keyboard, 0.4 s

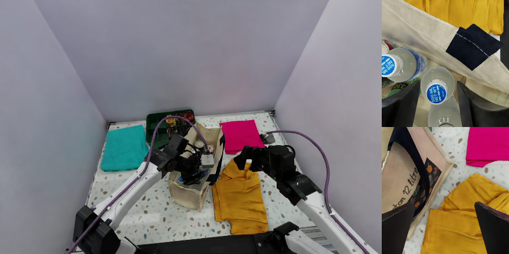R 217 669 362, -36 48 80, 92 32 22, 85. L 19 696 295, 74 68 4, 8 -3 -100, 52. Camera 901, -2 78 62, 100 2 0

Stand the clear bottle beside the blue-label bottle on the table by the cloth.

L> r1
